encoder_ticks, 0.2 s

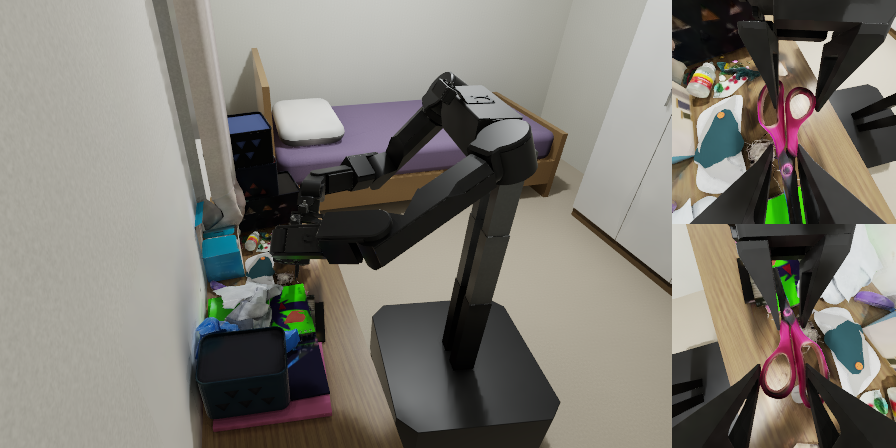R joints -34 15 35 -76 -38 44 59, 473 -7 99, 19 64 -75, 96 -29 -1, 48. L joints 66 -20 -83 46 27 -68 4, 501 53 96, -15 -69 -71, -97 22 0, 27. Camera 496 1074 904, -9 -82 -56, -99 11 0
1658,2213,2449,1187,1617,2548,2724,48,2801,1822,1105,2573,2355,1271,2097,27

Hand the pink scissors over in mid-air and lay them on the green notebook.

1658,2212,2447,1187,1618,2550,2725,63,2802,1822,1106,2574,2357,1272,2096,13
